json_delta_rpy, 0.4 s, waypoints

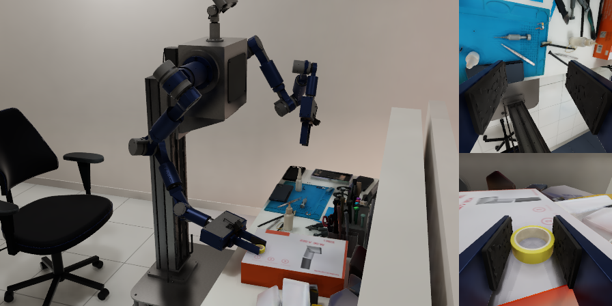R 374 -475 88, 96 -20 -17, -20 -98 1, 35. L 405 97 254, -1 -42 -91, 0 -91 42, 53. Base. Camera 704 -1739 876, -30 89 -34, 95 32 0

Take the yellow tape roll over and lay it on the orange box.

{"right": {"position": {"x": 0.0, "y": 0.1, "z": -4.2}, "rotation": {"roll": -0.1, "pitch": -0.4, "yaw": 0.2}, "grip": 0.34}, "left": {"position": {"x": 0.0, "y": -0.2, "z": -0.1}, "rotation": {"roll": 0.1, "pitch": 0.0, "yaw": 0.1}}}
